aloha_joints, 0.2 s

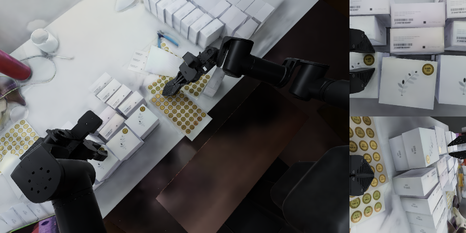R joints -35 -17 33 -78 -9 29 56, 556 49 23, 18 83 -53, 97 -25 -6, 0. L joints -94 53 -96 -70 5 23 -85, 543 395 107, -1 1 -100, -100 -9 1, 27. Camera 341 207 763, 15 -15 -98, -70 -71 0
[-1.643, 0.929, -1.678, -1.216, 0.079, 0.400, -1.483, 0.25, -0.609, -0.301, 0.573, -1.360, -0.149, 0.508, 0.983, 0.00]

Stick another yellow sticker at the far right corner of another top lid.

[-1.690, 0.960, -1.675, -1.347, 0.071, 0.488, -1.517, 0.25, -0.609, -0.301, 0.573, -1.360, -0.149, 0.508, 0.983, 0.00]
